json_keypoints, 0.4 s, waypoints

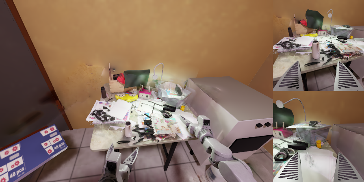R 620 -343 60, 95 -4 -31, -4 -100 0, 119. L 350 89 100, 90 -12 -42, -13 -99 0, 119. Base. Camera 49 31 648, 83 1 -55, 3 -100 2
{"right": {"points": [505.5, -338.4, 96.8, 622.3, -273.6, 59.7, 616.9, -412.3, 60.0]}, "left": {"points": [242.6, 103.1, 150.5, 341.6, 20.1, 100.0, 359.3, 157.9, 99.5]}, "base": [0.0, 0.0, 0.000]}

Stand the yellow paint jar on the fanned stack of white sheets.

{"right": {"points": [505.5, -338.5, 96.7, 622.3, -273.7, 59.7, 616.9, -412.4, 59.9]}, "left": {"points": [242.6, 102.9, 150.5, 341.7, 20.1, 99.9, 359.3, 157.9, 99.6]}, "base": [20.0, 3.2, -0.004]}
